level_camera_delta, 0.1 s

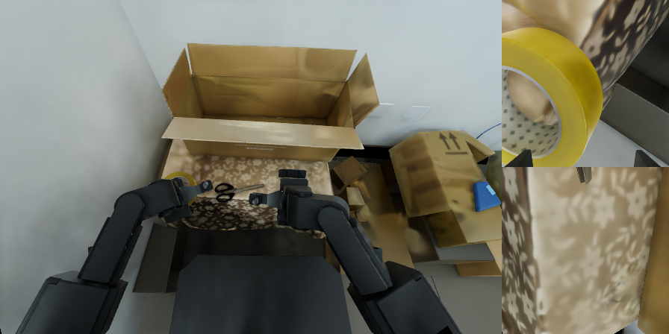R 98 535 218, 0 84 54, 3 -54 84, 94. L -215 572 207, -13 95 30, 38 32 -86, 55. Base. Camera 653, -1 87 49, 100 1 0

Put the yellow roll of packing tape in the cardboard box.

R500500500500500500501 L495513501496497498501 B500500500
